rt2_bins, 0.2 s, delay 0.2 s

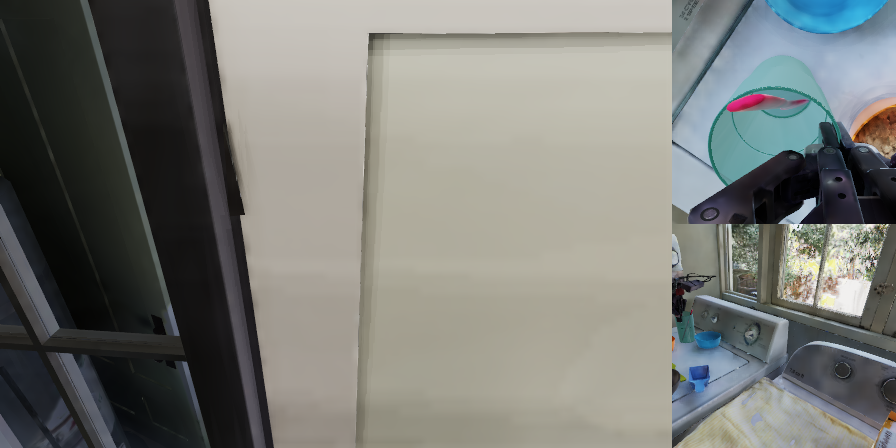R 487 441 129, 5 4 -100, -72 -69 -7, 4. Camera -187 -1413 1011, -18 86 -48, 98 21 0

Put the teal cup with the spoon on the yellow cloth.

0 129 123 166 128 128 125 255
